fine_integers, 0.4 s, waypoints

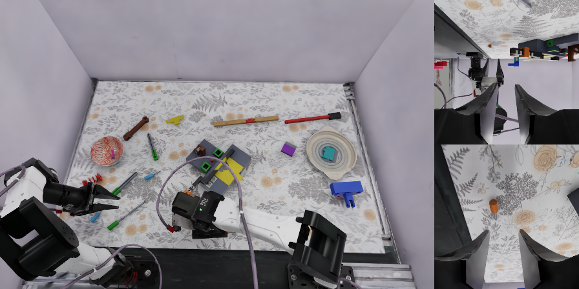R 142 4 69, 3 2 -100, 100 6 3, 36. L 187 332 131, 1 -64 -77, 100 2 0, 23. Camera -5 10 909, 46 2 -89, 2 -100 0
14171,431,6949,21457,22756,534,3607,18733,33208,13088,17988,18368,-6570,2253

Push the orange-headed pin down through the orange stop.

12651,-93,5922,20670,23648,-88,3534,18738,33210,13092,17983,18363,-6554,2276
